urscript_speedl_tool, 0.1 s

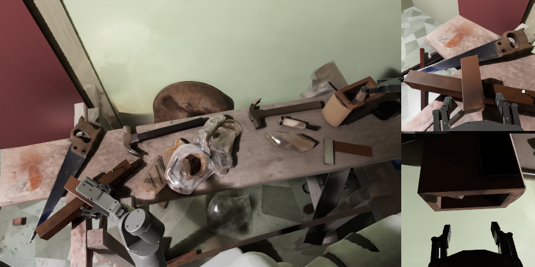R 582 818 617, -29 76 58, -90 -1 -44, 63. L -314 861 245, -72 54 44, 52 0 85, 71. Camera 989, 0 88 47, 100 0 0

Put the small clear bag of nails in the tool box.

speedl(in_tool([-0.079, 0.000, -0.151, 0.00, -0.35, 0.02]), a=5) # right
rq_move(29) # right
speedl(in_tool([0.000, 0.000, 0.000, 0.00, 0.00, 0.00]), a=5) # left
rq_move(1) # left
